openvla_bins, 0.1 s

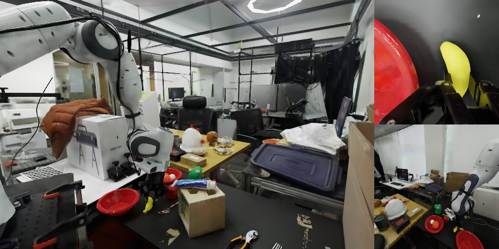R -167 351 819, -23 96 16, 97 21 16, 26. Camera 519, -2 -98 -19

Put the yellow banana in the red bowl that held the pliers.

127 119 126 128 128 128 0
